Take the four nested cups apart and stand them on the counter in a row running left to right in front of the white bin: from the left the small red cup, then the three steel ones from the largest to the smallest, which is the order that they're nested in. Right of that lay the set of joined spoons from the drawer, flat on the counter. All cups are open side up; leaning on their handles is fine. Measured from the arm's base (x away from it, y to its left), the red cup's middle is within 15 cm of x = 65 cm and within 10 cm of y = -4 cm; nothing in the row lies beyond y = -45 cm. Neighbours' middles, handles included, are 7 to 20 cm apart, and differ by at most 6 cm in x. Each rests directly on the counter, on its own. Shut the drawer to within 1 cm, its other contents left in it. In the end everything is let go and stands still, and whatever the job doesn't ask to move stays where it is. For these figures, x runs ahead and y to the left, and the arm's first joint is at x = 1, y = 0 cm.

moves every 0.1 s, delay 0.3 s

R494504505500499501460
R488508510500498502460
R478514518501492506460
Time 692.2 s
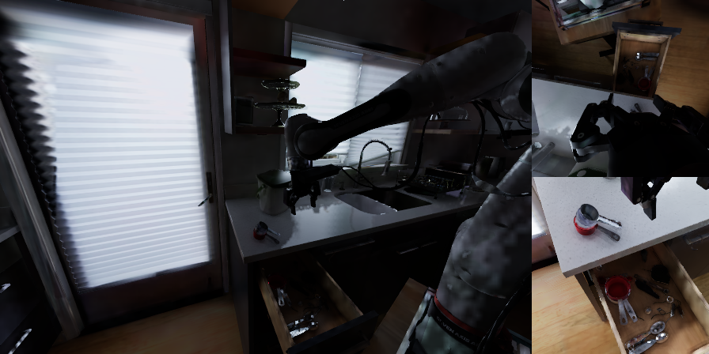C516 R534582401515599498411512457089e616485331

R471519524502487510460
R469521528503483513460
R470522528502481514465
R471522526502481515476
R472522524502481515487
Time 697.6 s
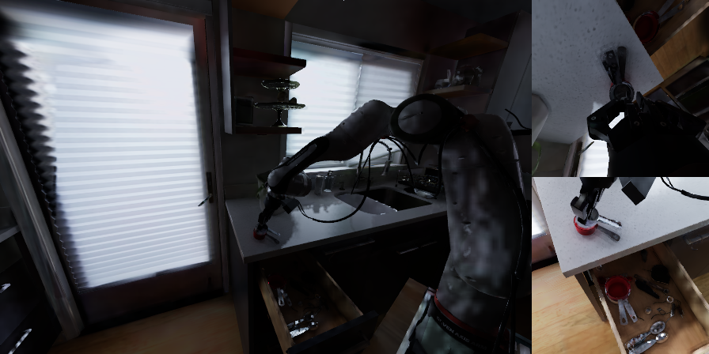C516 R491617431463593499459483411021e591498364

hold
hold
hold
hold
hold
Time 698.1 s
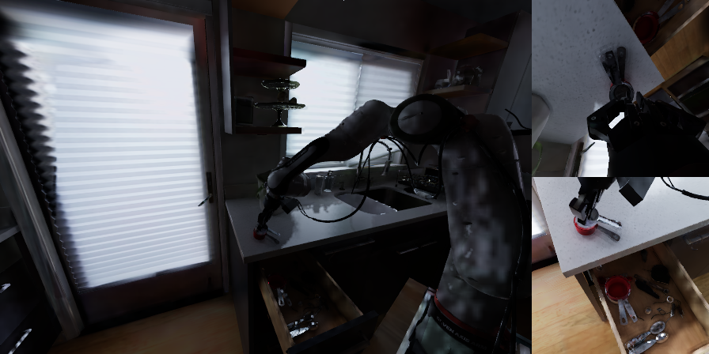C516 R491617431465594500457484411021e591498364

hold
R499500499500499500480
R499500499500499500480
R500500499500499500482
R500500500500500500493
hold
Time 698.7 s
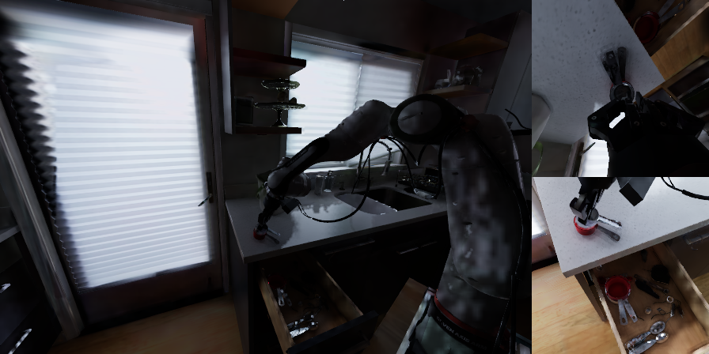C516 R491617431465594500457484411013e591498364

hold
R502495500
R504491500
R509483500
R514476500
R520468499
R525463498
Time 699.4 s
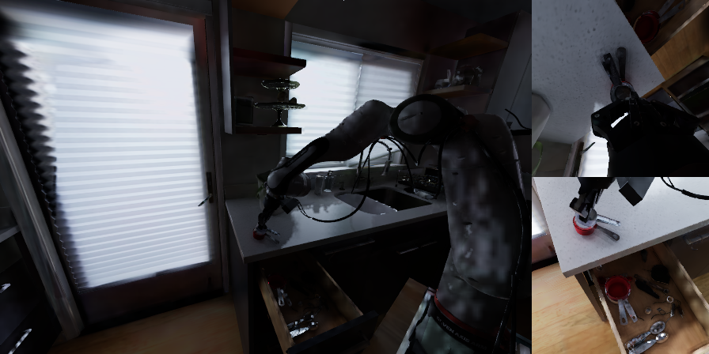C516 R491617431465594501457484411004e591498364

R524470495
R521480493
R518490491
R515497491
R514499491
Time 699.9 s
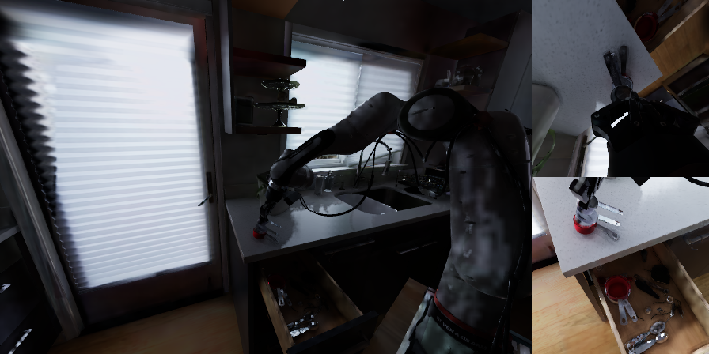C516 R494607434463593502457485411004e594495361

R513498492
R511497494
R507496495
R504496497
R501498498
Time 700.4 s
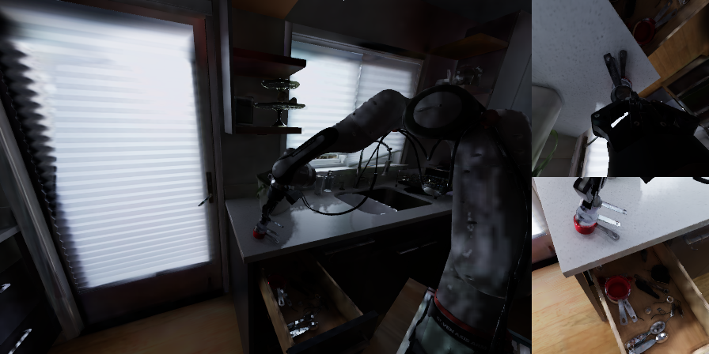C516 R496607432465594501457484411004e596494359

hold
R497501500
R497502500
R497501501
R497501501
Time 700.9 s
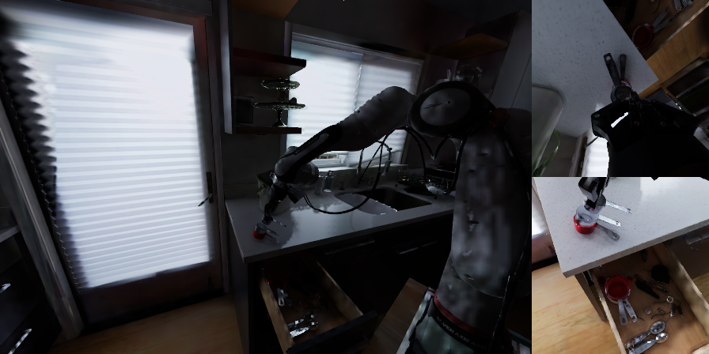C516 R498606431465594501457485411004e598493358

R497501501
R497501501
R497501501
R497501502
R498501502
R498501502
R498501502
R498500502
R497500502
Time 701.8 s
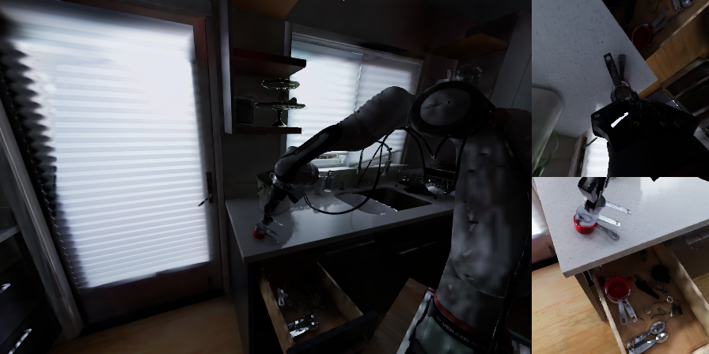C516 R498606431465594500457484411004e598493358

R498500502
R498500501
hold
hold
hold
hold
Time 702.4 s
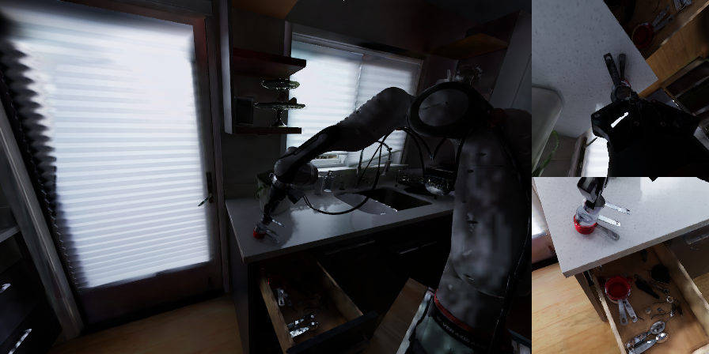C516 R497606431465594500457484411004e597493358

R508499507
R515498513
R527496522500501500497
R535495527500503500497
R540495528500504499497
R543495527500507498497
R544495524500510498497
R545495522499512497497
R536495512499510497497
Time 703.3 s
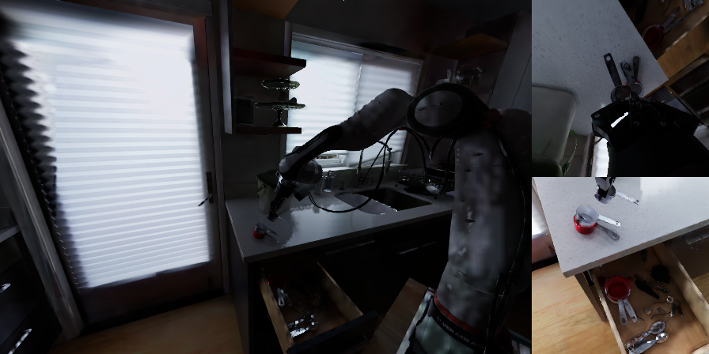C516 R506606442464593503454485412004e599493360

R537497512499511497497
R539498513500513497497
R544500517500515496497
R538499513500512496497
R539500515501513496497
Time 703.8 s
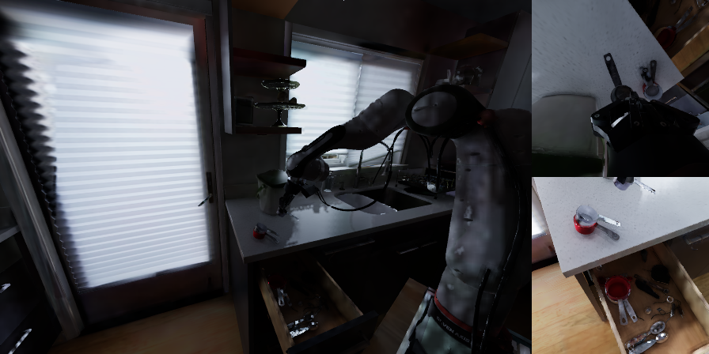C516 R519606453465594507444485419004e602493361

R540501517502514496497
R544502521502516496497
R536502514502512496497
R537502516501513496497
R538503518501514496497
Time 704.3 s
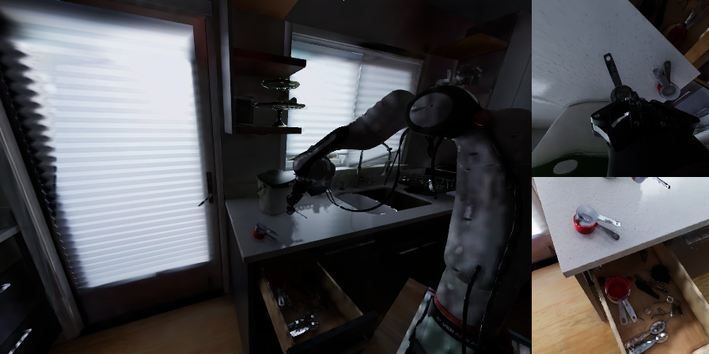C516 R529607460468594511433486427004e604493362

R542504523502515496497
R534504517502512496497
R535506519502513496497
R535507520501514496497
R540508525501515496497
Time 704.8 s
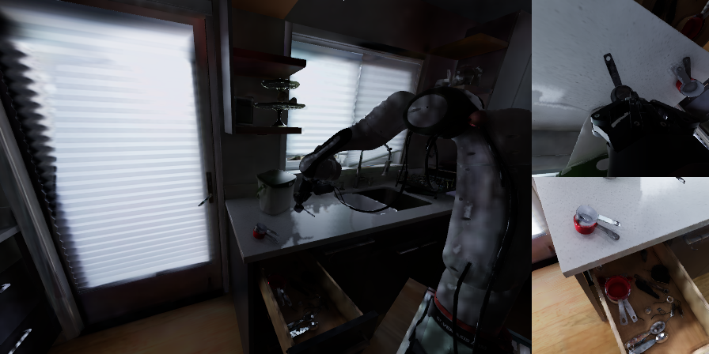C516 R543608470473595517422489439004e605493364

R532507520501512496497
R533507523501513496497
R533507525502514496497
R536507530502515496497
R529506524502512497497
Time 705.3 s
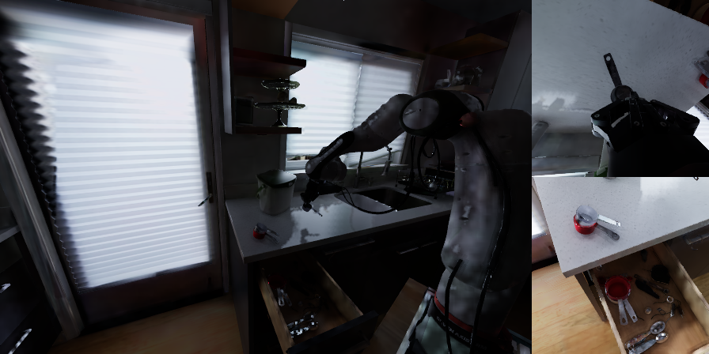C516 R555610477478595521414491450004e606494366

R530510525501511497497
R530514525501510497497
R531516526501510497497
R528515523501509497497
R520517518501507497497
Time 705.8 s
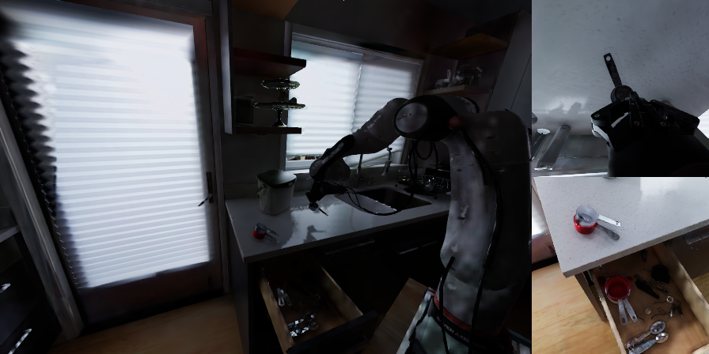C516 R566613485483595525408493462004e606496370

R513518513501505498497
R508518509501503498497
R506516507501503498497
R505514505
R504511505
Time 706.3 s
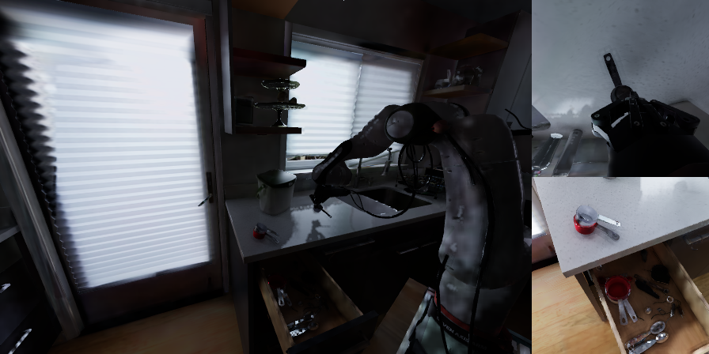C516 R573619490486596526405495468004e606499375

R504509504
R504508504
R504508504
R503507503
R501504503
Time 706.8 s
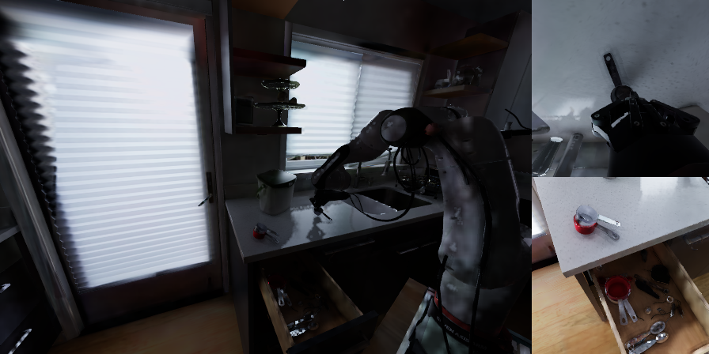C516 R575624492488596526405496469004e605501378

R500502502
R500502501
R500502501
R500502501
R501502501
R501502500
R501502500
R500503500
R500503499
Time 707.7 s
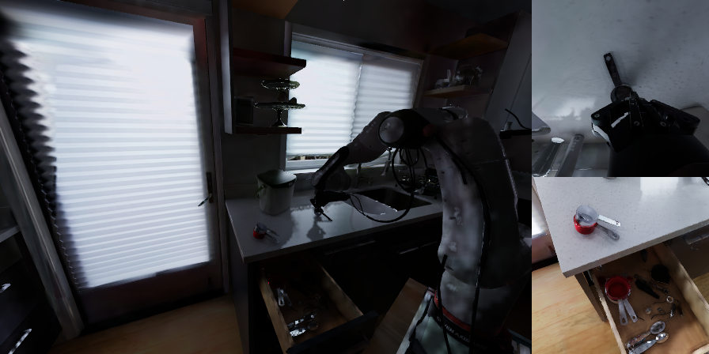C516 R575625493488596527405496470004e605502379

R500503499
R500502499
R501502499
R501502499
R501502499499500500517
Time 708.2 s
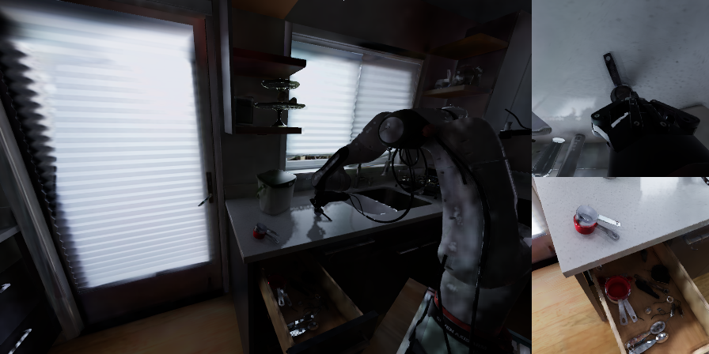C516 R575625493488595527404496471004e605502379

R501502498499500500517
R501502499499500500516
R500497500500500500505
R500493502
R499491502
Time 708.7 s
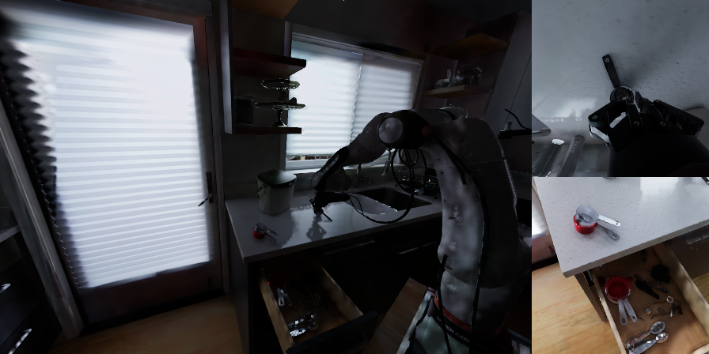C516 R575628492488596526404497471021e604502380

R500492501
R501494499
R501496497
R501497496
R501498496
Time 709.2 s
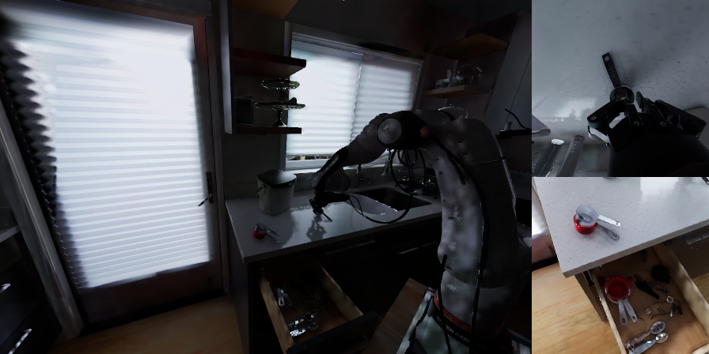C516 R575627493488596527404497471020e604503380

R502500495
R502501495
R502501495
R501501496
R501500498
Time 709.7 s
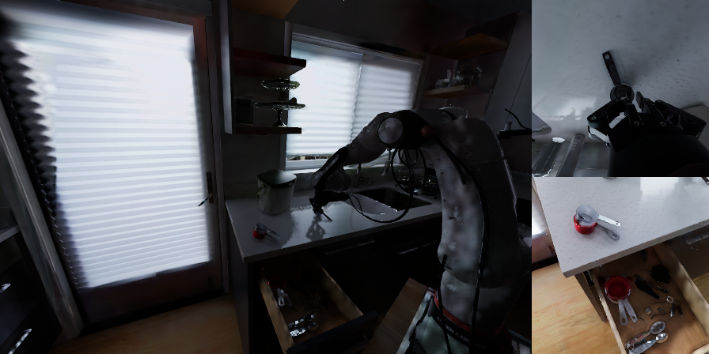C516 R575626493488595527404496471020e605502380

hold
hold
hold
hold
hold
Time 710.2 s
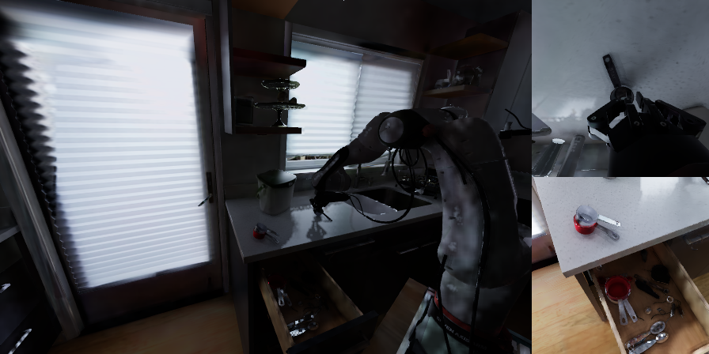C516 R575626492488596527404496471020e605501378

R501490497
R503479495
R497461484500498500500
R490447474499497501500
R478451466499495502500
R470461462498494503500
R464474461498493503500
R470487470498494502500
R468494473498494502500
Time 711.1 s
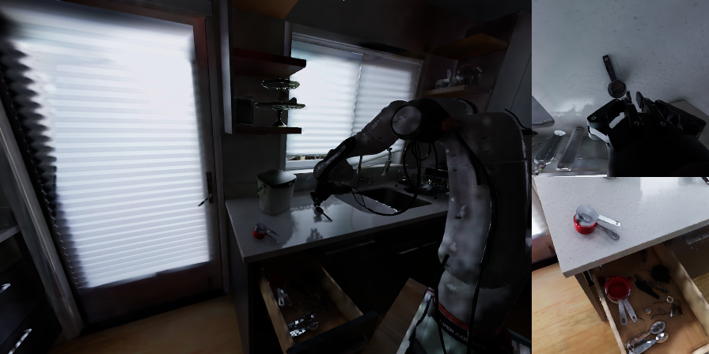C516 R571610486486596525406495466020e608495370

R465497474498493502500
R460497473498492503500
R465497478498493503500
R463497477498493503500
R462497476498493504500
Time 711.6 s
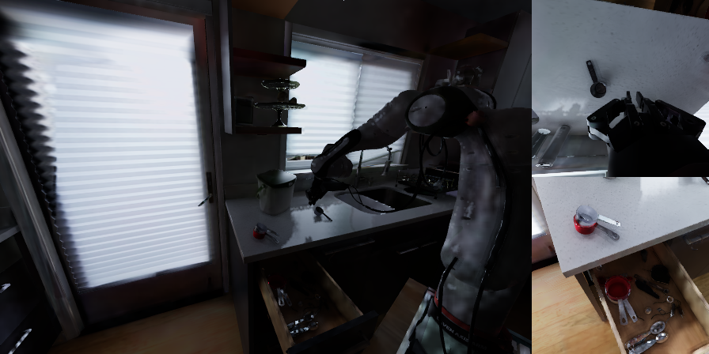C516 R560607475483596521409493459020e609492363

R457498474497492505500
R462498478498493505500
R461498478498492505500
R460499477498492504500
R457499474497491505500
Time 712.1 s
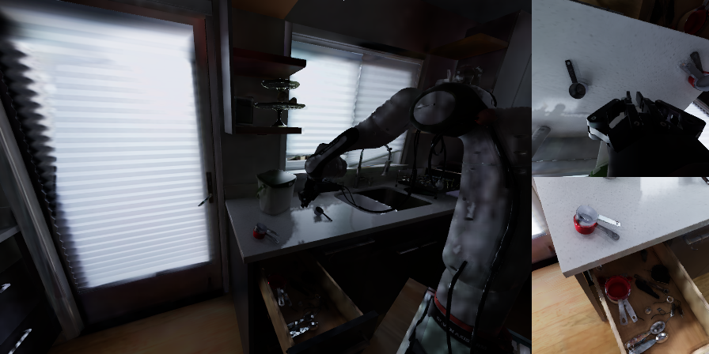C516 R547606466479596516413490452020e607491360

R462498479498492504500
R461498479498491505500
R459497479498491505500
R455497476497490505500
R460497481498492505500
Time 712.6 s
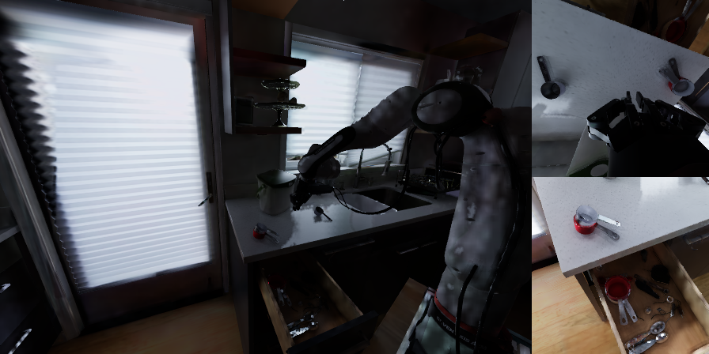C516 R536606459477596512417487446020e605491359

R458497481498492505500
R456498481497491505500
R452498479497490505500
R457499484497492505500
R455501485497492505500
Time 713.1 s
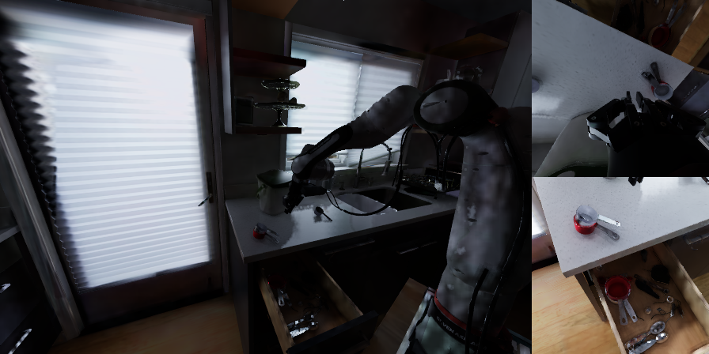C516 R524606450473596508423484439020e604491358

R453503484497492505500
R450503483497492505500
R454503486497493505500
R457503488497495505500
R462503491498496504500
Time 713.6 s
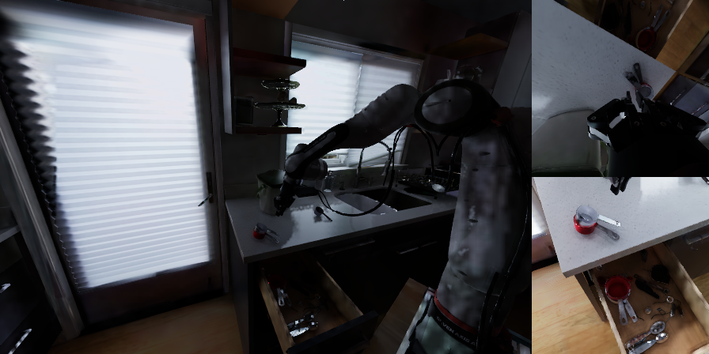C516 R511605440471596503429480432020e601492358

R466503493498497504500
R469502494498498503500
R472502496498499503500
R474502498498500503500
R476503498498501503500
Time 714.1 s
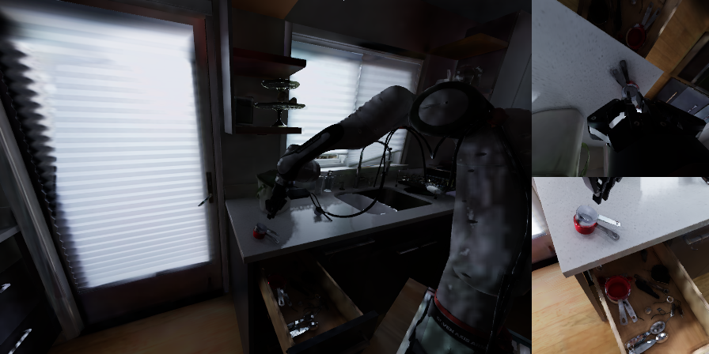C516 R502605434469595500434478428020e598493358

R476503498498501503500
R476503498498501503500
R477503499
R479503501
R482503503
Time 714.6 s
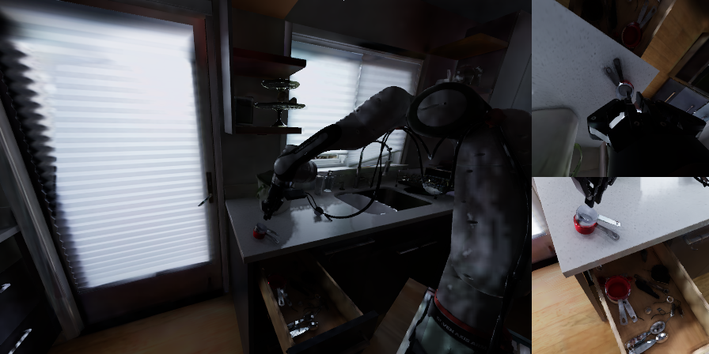C516 R498605432468595499434478428020e597493359

R484503504
R485503504
R485502504
R486502503
R489502502
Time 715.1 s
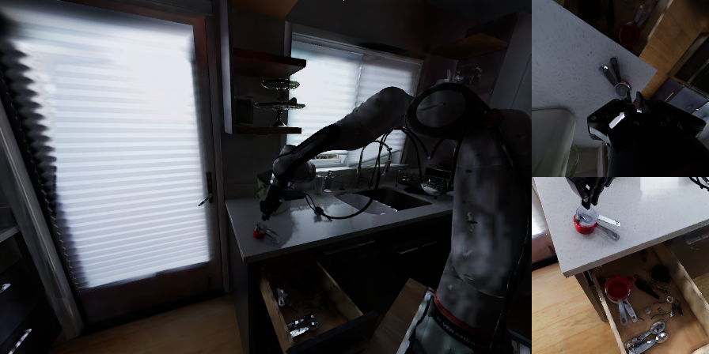C516 R496605431468595499434477428020e596494359

R493501501
R497500501
hold
hold
hold
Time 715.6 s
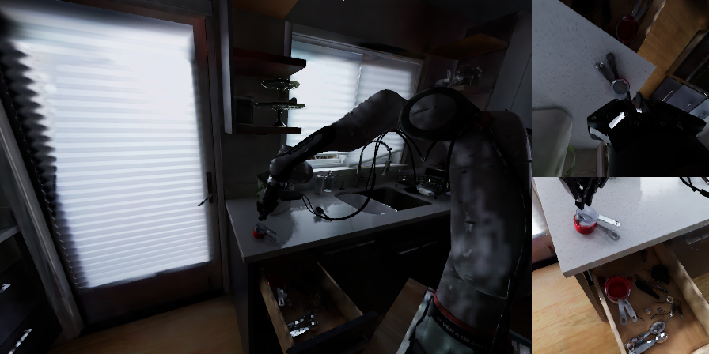C516 R493606432467594498434475429020e595495361

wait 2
R502500499
R502500499
R502500499
R502500499
R502500499
R502500499
R502500499
R502500499
R502500499
R502499499
R501499499
hold
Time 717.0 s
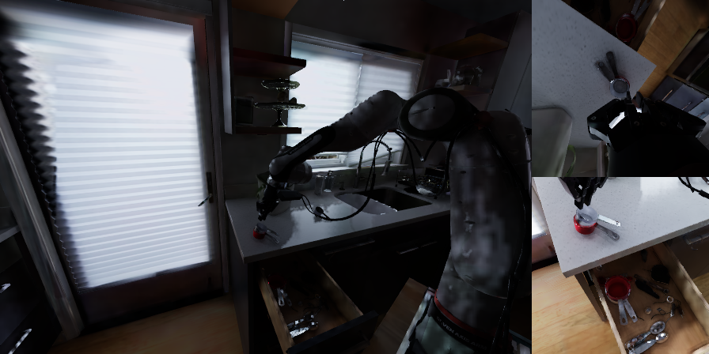C516 R492606433466594498434475429020e594495361

hold
hold
hold
hold
R498506503498500501500
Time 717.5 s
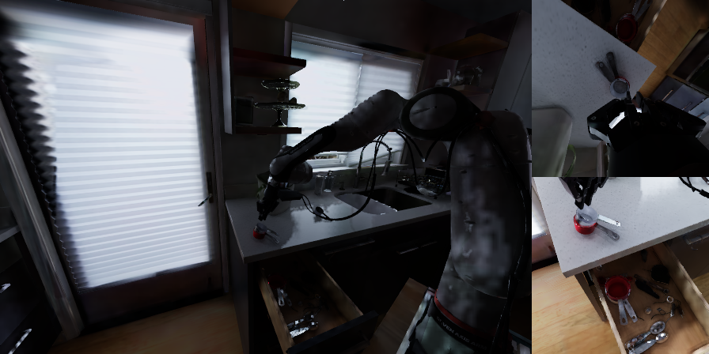C516 R493606432466594498434475429020e595495361

R497511505497500502500
R494518507494500504500
R492523509493500505500
R491525511493500505500
R490521511494500504500
R487517510496500503500
R486513508497500503500
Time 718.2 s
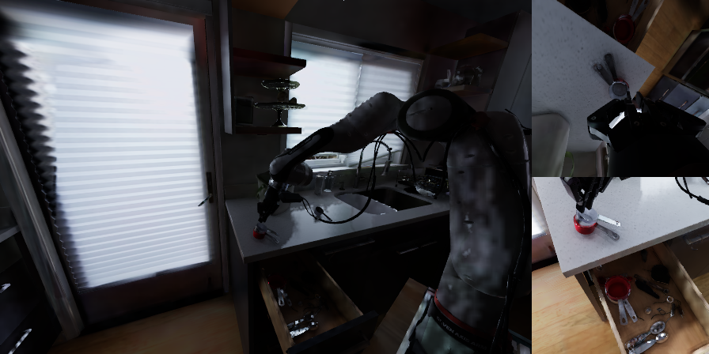C516 R493609432463593494435469430020e594496362

R485512507
R486512507
R487512507
R487512507
R489510507
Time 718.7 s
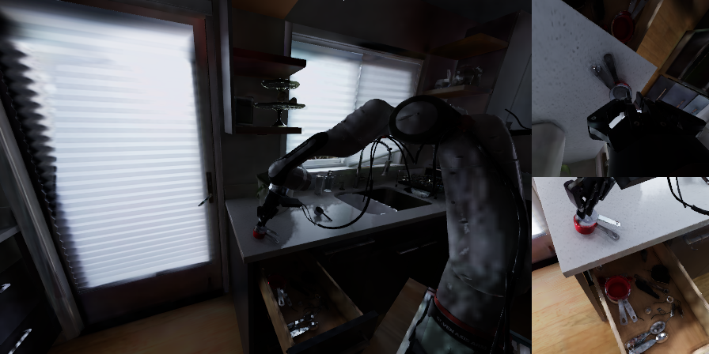C516 R492614432461591491436465431020e592498366

R490507508
R491505508
R491503508
R491503508
R492503507
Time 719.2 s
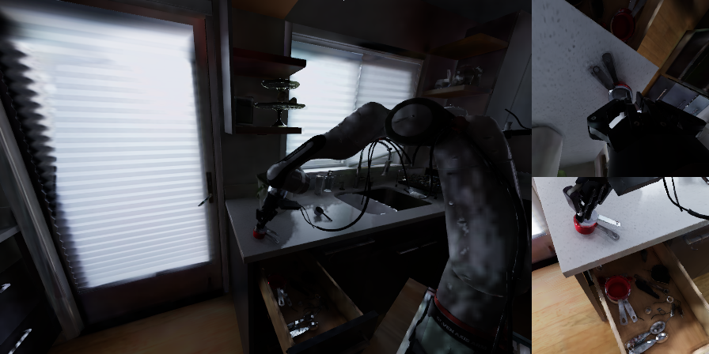C516 R490617432460591490436465432020e591500368

R493504507
R495504505
R497502503
hold
R500499498
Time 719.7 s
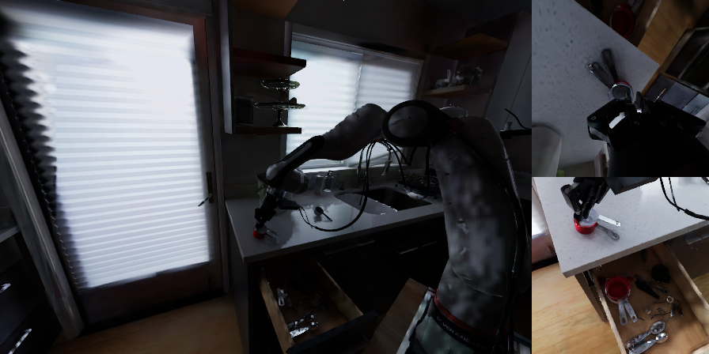C516 R489618434459591490436464432020e590501369

R501498497
R502498497
R503498498
R503498498
R503498498
